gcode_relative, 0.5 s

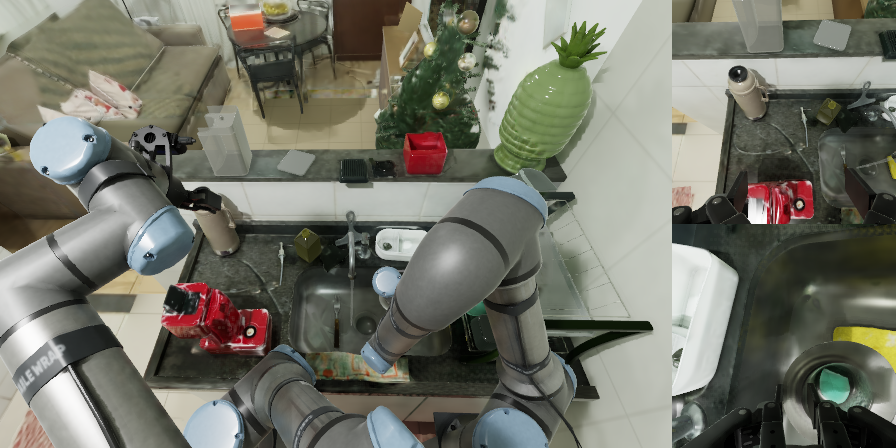R 463 -126 37, 40 -17 -90, -91 -19 -37, 26. L 372 340 548, 47 3 -88, 2 -100 -2, 87. Camera -51 22 1042, 62 4 -79, 3 -100 -3

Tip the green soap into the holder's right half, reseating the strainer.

T1 G91 G1 X80.5 Y-44.5 Z49.0 A-9.3 B-6.7 C6.3 S15.5
